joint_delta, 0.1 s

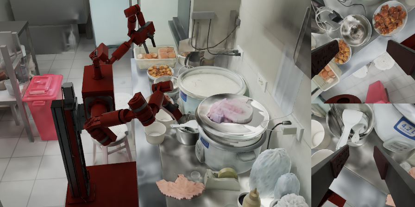R joints 33 62 -11 -99 99 68 45, 424 -210 241, 44 23 -87, 46 -89 0, 42. L joints -33 59 -41 -85 -105 139 -24, 357 425 399, 28 0 -96, -64 -74 -19, 81. Camera 116 -1551 1293, 11 82 -56, 99 -14 0

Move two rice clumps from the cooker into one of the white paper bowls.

R501494508502507512491499 L500500500500500500500499
